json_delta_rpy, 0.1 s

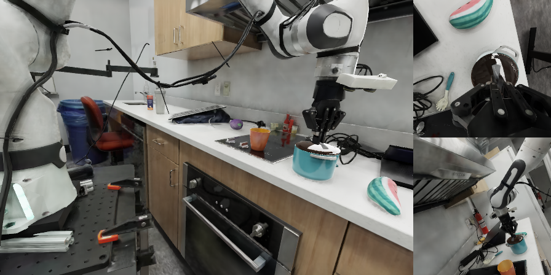R 692 -113 103, 0 1 -100, -100 8 0, 12. Camera 200 -465 233, 37 89 -26, 93 -37 5

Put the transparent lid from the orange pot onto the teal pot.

{"arm": {"position": {"x": -0.2, "y": 0.2, "z": -1.6}, "grip": 0.00}}
